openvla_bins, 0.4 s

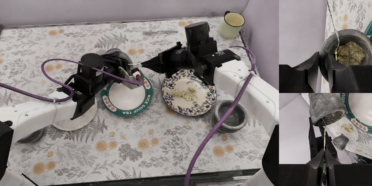R 22 -93 676, -69 -10 71, 24 90 36, 2. L -74 -124 735, 54 -55 64, 11 80 59, 16. Camera 746, 0 -47 -88

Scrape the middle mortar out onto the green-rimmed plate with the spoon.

124 121 128 95 140 124 0 128 128 128 128 128 128 0
